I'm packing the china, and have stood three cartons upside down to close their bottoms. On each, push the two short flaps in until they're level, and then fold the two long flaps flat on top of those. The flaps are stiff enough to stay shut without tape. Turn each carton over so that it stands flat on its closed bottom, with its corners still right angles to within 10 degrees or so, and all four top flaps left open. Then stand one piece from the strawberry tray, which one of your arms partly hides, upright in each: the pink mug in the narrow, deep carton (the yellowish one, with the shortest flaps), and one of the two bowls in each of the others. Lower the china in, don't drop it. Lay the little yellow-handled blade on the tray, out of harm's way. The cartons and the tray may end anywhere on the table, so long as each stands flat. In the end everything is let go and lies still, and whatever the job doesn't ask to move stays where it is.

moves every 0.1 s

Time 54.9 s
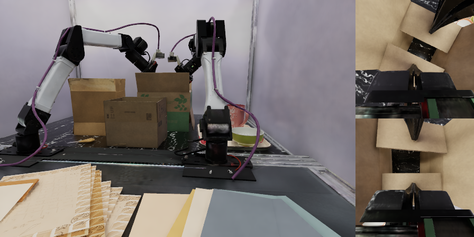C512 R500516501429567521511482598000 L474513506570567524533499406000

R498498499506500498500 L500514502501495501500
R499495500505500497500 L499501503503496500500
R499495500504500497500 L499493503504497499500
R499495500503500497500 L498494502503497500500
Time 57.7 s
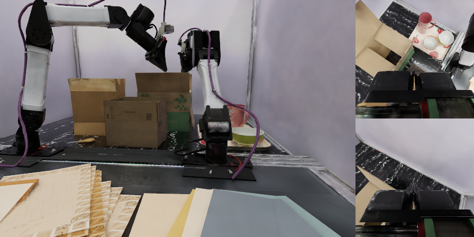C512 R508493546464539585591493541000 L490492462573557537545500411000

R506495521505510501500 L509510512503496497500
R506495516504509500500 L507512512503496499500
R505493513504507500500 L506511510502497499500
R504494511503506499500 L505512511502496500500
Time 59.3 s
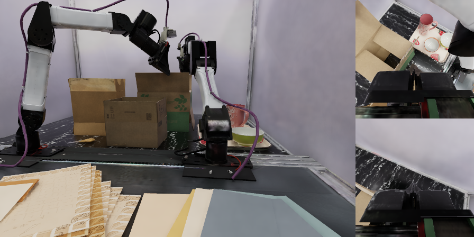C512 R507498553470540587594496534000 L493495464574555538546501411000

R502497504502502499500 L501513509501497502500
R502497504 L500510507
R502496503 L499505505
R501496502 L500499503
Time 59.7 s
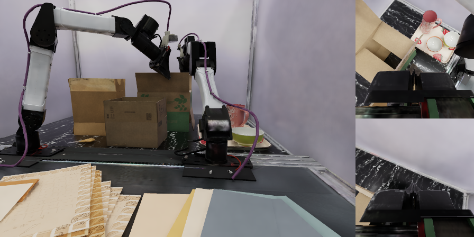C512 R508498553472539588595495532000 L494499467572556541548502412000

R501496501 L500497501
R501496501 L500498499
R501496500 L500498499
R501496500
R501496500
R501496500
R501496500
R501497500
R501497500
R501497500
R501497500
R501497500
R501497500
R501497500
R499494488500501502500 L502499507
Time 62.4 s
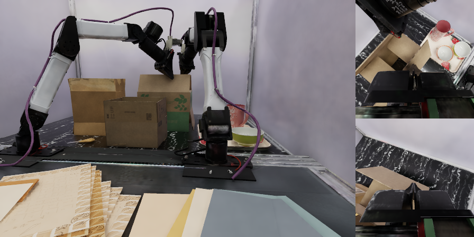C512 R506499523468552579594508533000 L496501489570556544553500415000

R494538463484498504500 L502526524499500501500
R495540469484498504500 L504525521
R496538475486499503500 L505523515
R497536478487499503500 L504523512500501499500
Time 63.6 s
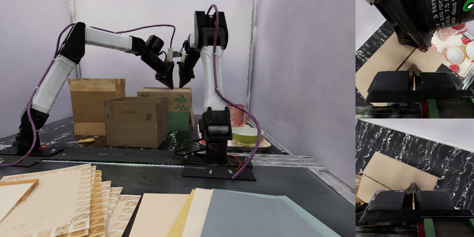C512 R505511516465561571593516532000 L496512497569558545555499417000

R500494480487498506500 L491487495488496500500
R504485486489497509500 L484481497482492495500
R510487489490498511500 L475482498477487493500
R514491490489498511500 L470485500474485492500
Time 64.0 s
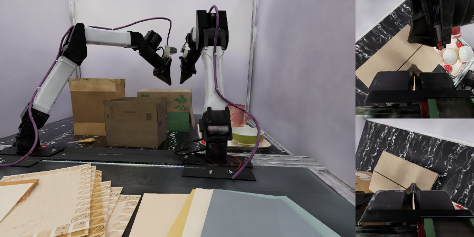C512 R505506513460563566591523533000 L493507498568560543559490420000

R514497489488498512500 L469486499473484492514
R512498489488497512500 L471486497473485491509
R511500489488497512500 L473487496473485490514
R512500489489497513500 L474488495473485490505
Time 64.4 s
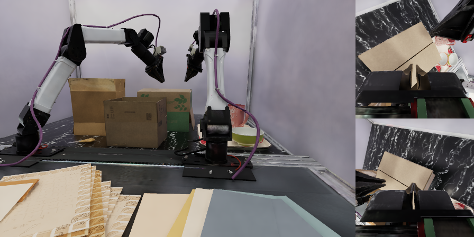C512 R512503512453564561588535531000 L483504503565565540571466439012

R511502488489497513500 L473488496473485490513
R511503488489496513500 L474486496474485490509
R511503489490496513500 L474487497474485490514
R510504489490496513500 L475490497473485490509
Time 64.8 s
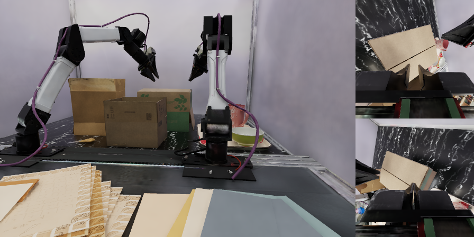C512 R518502511446562557584547528000 L474501506564567537576449460027

R510506488490496513500 L475494497473486490514
R510506488490496512500 L476498497472486490509
R509507488491495512500 L477502498472486491514
R509508488491495512500 L478503498472486491509
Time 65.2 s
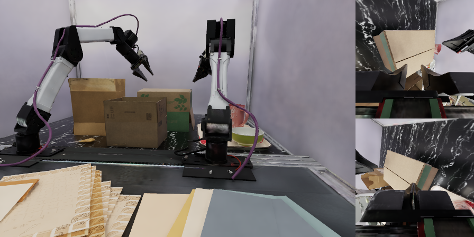C512 R523504509440560553579557524000 L465500509565569533575436485043

R508509488491495513500 L479504499472486490513
R508510488492495513500 L479505499472486490508
R507511488492495513500 L480507499472486490514
R506511488492495513500 L481512499471486490509
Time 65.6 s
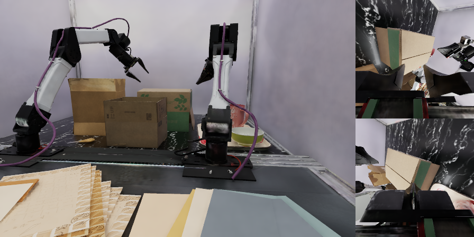C512 R527507508434558548572566521000 L457500513566569530569429510059

R505511489492495513500 L483518498470486491514
R504511489492495513500 L485522497468487491508
R502512489492495514500 L487524497468487491513
R501512489492495514500 L488524496468486491509
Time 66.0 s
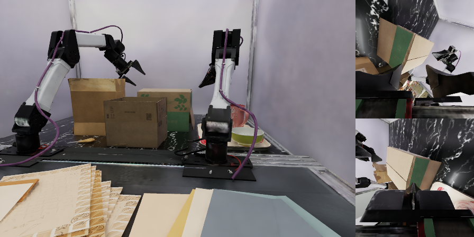C512 R530512507428554543566573517000 L451504516568570524560429537074

R500512489492495514500 L489525494468486491514
R499512490492496514500 L490523494469486491508
R498512489492496515500 L492521495470486490506
R497511489492496515500 L493519496471486490500
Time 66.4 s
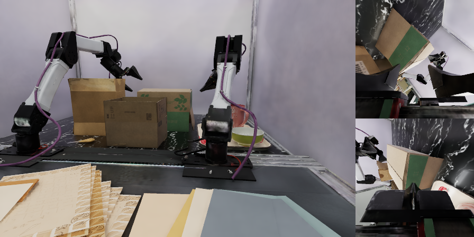C512 R531517506422550538558580513000 L446512516569571516549439562085

R496511490493496515500 L495520495470486490500
R495511491493497515500 L497520495470486490500
R494510491493497515500 L499521494470487491500
R493510491492497516500 L500523493469487491500
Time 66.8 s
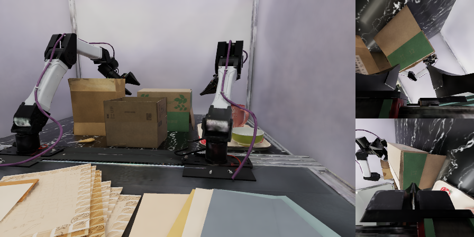C512 R531521505417545534550586510000 L444518516571569510535453581085

R491512491491497516500 L502523491469487491500
R490513492491497517500 L504523489468487491500
R489511492492498516500 L507522487468487491500
R487508493493498517500 L510521487468488491500
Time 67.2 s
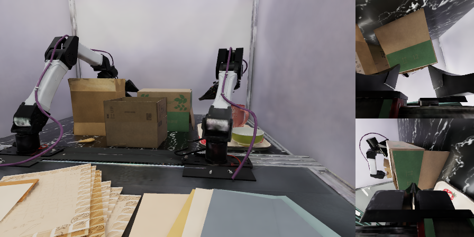C512 R529528504412538530541591504000 L444525515574567502521474594085

R486507495493498515500 L511521485470489492500
R487509495493499514500 L512518485473491493500
R488509496493499513500 L511515485477493494500
R488505497494499511500 L510510487481495495500
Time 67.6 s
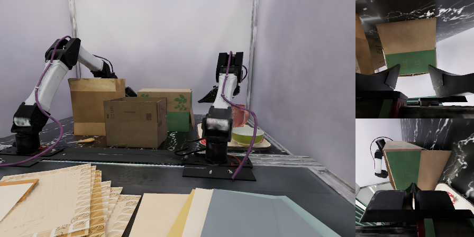C512 R528531504410533528534594501000 L445531513577564497511492599085

R486502496495499510500 L512506487486498496500
R483501495495498508500 L514504486489501496500
R482498494495498507500 L516504484491502497500
R481497494496499506500 L516504484492503497500
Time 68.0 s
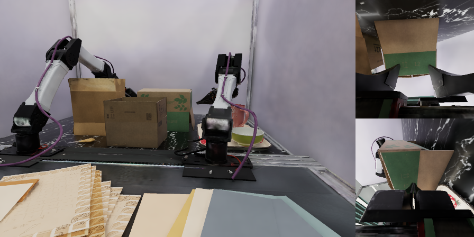C512 R526532504409531527532595501000 L446531513577563496509494599085

R482496494496499506500 L515505484493503498500
R485492495497500506500 L512504485493502498500
R489482497500500504500 L509504487492502498500
R492480497500500504500 L506504487492501498500
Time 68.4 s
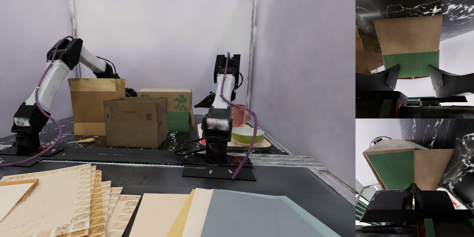C512 R523537504408531525531595497000 L449532512578563495511494599085

R493479496500500505500 L505503488492501498500
R493479495499500505500 L505503488492501498500
R493479495500500505500 L505503488492501498500
R493481495499500504500 L505503488493501498500
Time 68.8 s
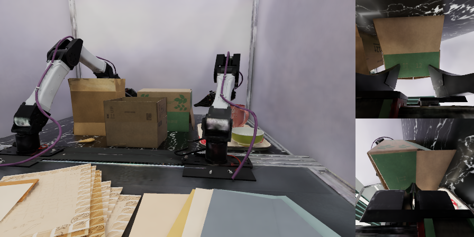C512 R523535504408529526530595499000 L450532511578562494511496599085

R494484496499500503500 L504503490494501499500
R495492496498500502500 L502502493495501500500
R498501497497500502500 L500500497
R500506498497500501500
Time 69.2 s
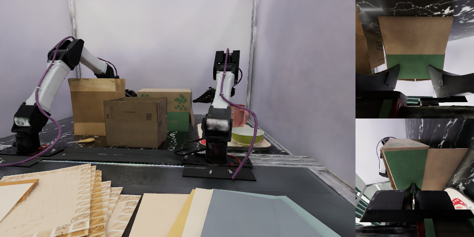C512 R521530503407527526528596499000 L451533508578561490512501599085

R501506499 L499498502
R501506500 L499496503
R501506501 L500495504
R502506501 L500496504
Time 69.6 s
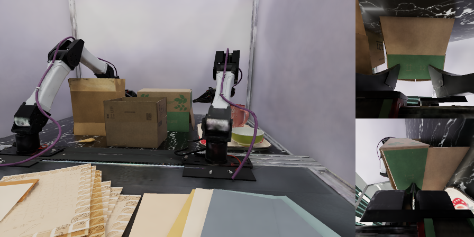C512 R521530503407527525527596498000 L450533508578561489512503599085

R502506501 L500497503
R501506501 L499499502
R501506501
R501506501
R501505500
R501505500
R501505500
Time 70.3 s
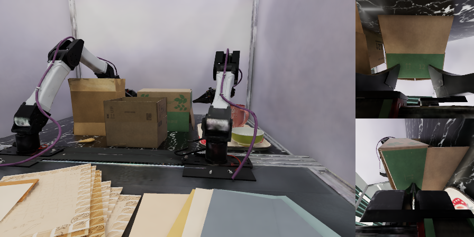C512 R521531503407527525527596497000 L451532509578561490512502599085

R501503500
hold
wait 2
R496500501 L506500499501500499500
R490499502 L512499499
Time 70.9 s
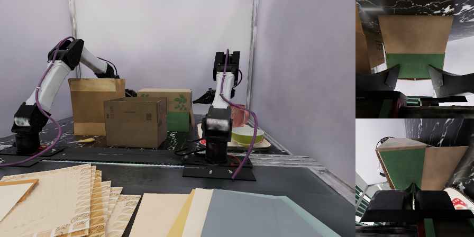C512 R521531503407527525527596497000 L451532509578561490512502599085

R485497501500500501500 L516496497501501497500
R481490500500499503500 L520494493500502495500
R479480500502498503500 L520493490499503495500
R478474499504497503500 L520492488499504494500
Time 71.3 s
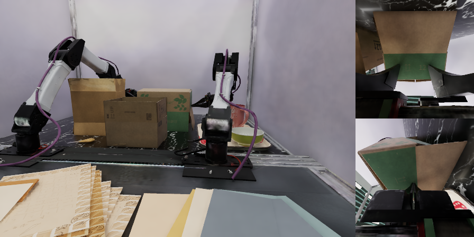C512 R519536502407526524525596490000 L453532509579561490512500599085

R478462501508496502500 L519480490503505493500
R478450502511496501500 L518468492506506492500
R476443506518494499500 L517461498514507489500
R475437510526493498500 L517455503520508486500
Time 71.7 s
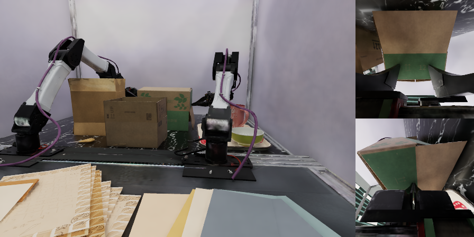C512 R520533503407527525526596495000 L453529510580560492513495599085

R472435511530492497500 L514455505525509483500
R469436509532491497500 L513452505528510482500
R467438509533490497500 L512449505531511481500
R466440509535490496500 L512447505533511481500
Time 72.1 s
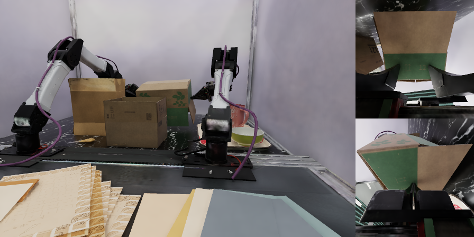C512 R518525507408527527532593516000 L452525516584554501515476596085

R466443509536489496500 L511446503534511481500
R466444508536488497500 L511447501535512481500
R466447508537488497500 L510449498536513482500
R466450508537487497500 L510452496536513483500
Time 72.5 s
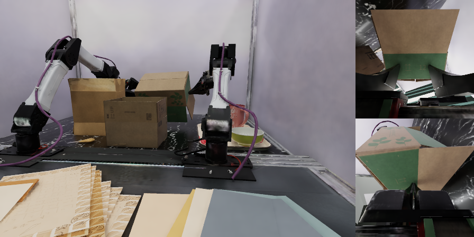C512 R516519511408526529537584540000 L451519522589544510515450585085

R465455508537487497500 L509455494536513485500
R465454508538487497500 L508457494536513486500
R465456509539487497500 L507458493537513487500
R465455508539486497500 L507459492537513488500
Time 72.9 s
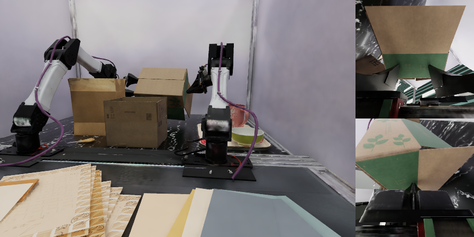C512 R513518515408526529539569561000 L449514526593534516514429569085

R465455507539486496500 L506464490537513489500
R465456506539485496500 L505467490537513491500
R465458507540485496500 L505472489537513492500
R466460508540485496500 L505475490537513493500
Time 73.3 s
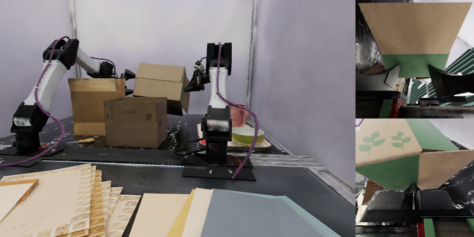C512 R511516518407525528538551577000 L447509527595524518513413548085

R467465509540486497500 L505480489536513495500
R468467509539486497500 L505485490536512496500
R468470509539486497500 L504490491536511498500
R467470507539485497500 L504493492536511499500
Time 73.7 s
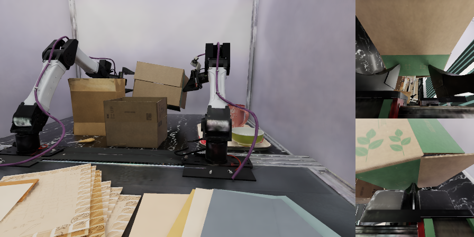C512 R508516523407524528534523591000 L445506527598516515514403518085

R467473505538485497500 L503498493535510500500
R467475505538485497500 L503501495535509501500
R468478504538485497500 L503505496535508502500
R468478504538485497500 L503506496535508502500
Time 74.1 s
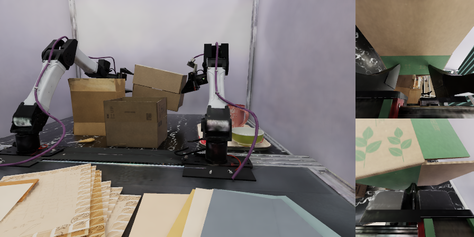C512 R506519526407524527527496596000 L443507526598514513516402489085

R468478503538485497500 L502508495535509503500
R468478503538486497500 L502509495534509504500
R467479501538486498500 L501511494533509505500
R468477501539486498500 L500512493533509505500
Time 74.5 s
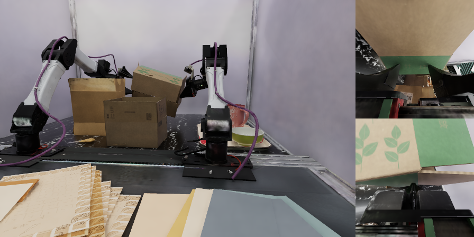C512 R503526528406524525518472594000 L442510525598515511518410461085

R468470501541486498500 L499514493532510505500
R469464501543486498500 L498514492532510505500
R469464499543486498500 L497514493532510505500
R468464498543487498500 L497515493531511505500
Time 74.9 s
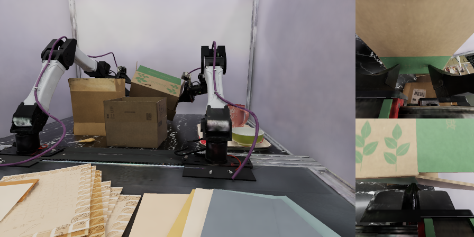C512 R501530529406523525510448585000 L440515523598518507519424437085

R468466497543487498500 L496515494531510506500
R468471497542488497500 L496516495533510506500
R466477496541488497500 L495520496532510507500
R465482495540488497500 L495521498533510507500
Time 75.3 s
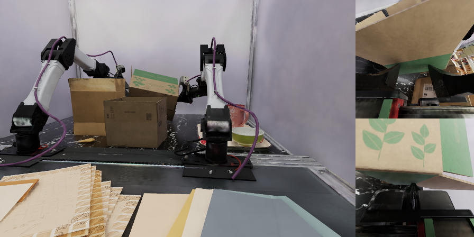C512 R498531530405519526502424565000 L437519521597522504516443419085

R465488493538489497500 L496521500533510508500
R465493491537490496500 L496523501534511508500
R464497490535491496500 L496524503534511509500
R463501488533492496500 L496525504535512509500
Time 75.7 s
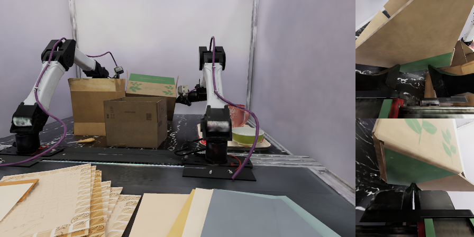C512 R495533529405515527495407536000 L433526521596528503513465407085

R462507487531493496500 L495525507535512509500
R462513487529494495500 L495525510535512509500
R465523487522496496500 L497525511531511507500
R466533487514496497500 L497531511525508507500
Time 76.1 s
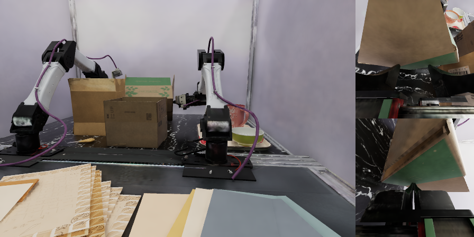C512 R493534528405512530490401507000 L430531522594534503506491401085

R469541488505496498500 L497536508516504506500
R473548487496496499500 L498540505508502505500
R476551487489497499500 L497543501503500506500
R480552488486498499500 L496541499500500506500
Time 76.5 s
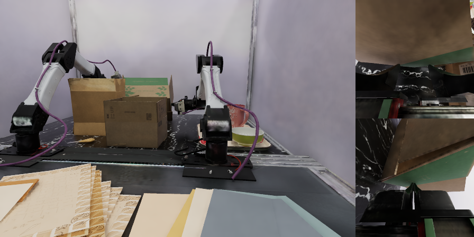C512 R492538528406510531488401495000 L429537524593536504504500400085

R488547488484499500500 L491533496499500506500
R493542488484499500500 L486525495499500505500
R497539488483499500500 L484520493498500505500
R499534490484499500500 L484516493497500504500
